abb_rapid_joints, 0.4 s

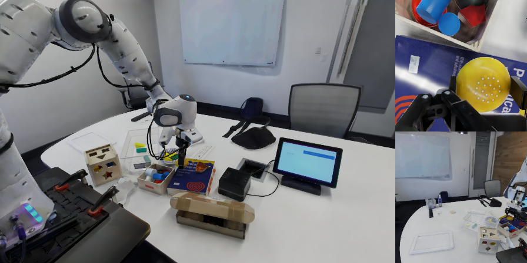R joints -2 48 -14 -110 39 149 12, 549 -152 97, -2 16 -99, 87 48 7, 67. Camera -60 -638 660, 75 48 -45, 52 -85 -4
MoveAbsJ [-2.1,47.8,-14.3,-110.3,39.1,148.7,11.9], vmax, fine, tool0;
g_MoveTo 66.6;

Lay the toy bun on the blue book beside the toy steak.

MoveAbsJ [-6.4,49.6,-12.0,-110.6,40.0,152.8,3.7], vmax, fine, tool0;
g_MoveTo 26.3;
